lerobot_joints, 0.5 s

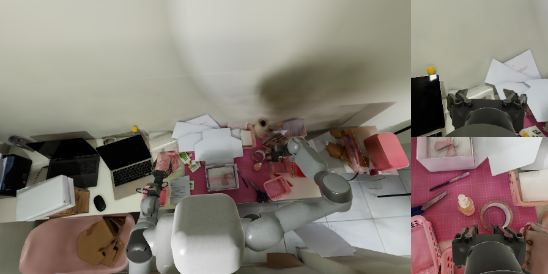R joints 54 16 -125 79 33 9 -53, 403 -468 83, 4 30 -95, 100 -8 2, 31. L joints 98 -74 -34 -129 -12 16 3, 413 209 212, 95 -17 -25, -17 -98 1, 89. Camera 69 -42 1364, 38 -2 -92, -8 -100 -1
{"right_j1.pos": 54.0, "right_j2.pos": 16.5, "right_j3.pos": -124.9, "right_j4.pos": 78.7, "right_j5.pos": 32.6, "right_j6.pos": 9.2, "right_j7.pos": -53.5, "right_grip.pos": 34, "left_j1.pos": 98.5, "left_j2.pos": -73.5, "left_j3.pos": -34.3, "left_j4.pos": -129.5, "left_j5.pos": -12.3, "left_j6.pos": 16.4, "left_j7.pos": 2.7, "left_grip.pos": 100}

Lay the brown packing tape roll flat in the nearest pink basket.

{"right_j1.pos": 50.9, "right_j2.pos": 20.3, "right_j3.pos": -124.9, "right_j4.pos": 77.5, "right_j5.pos": 30.9, "right_j6.pos": 13.9, "right_j7.pos": -52.7, "right_grip.pos": 36, "left_j1.pos": 98.5, "left_j2.pos": -73.5, "left_j3.pos": -34.3, "left_j4.pos": -129.5, "left_j5.pos": -12.3, "left_j6.pos": 16.4, "left_j7.pos": 2.7, "left_grip.pos": 100}
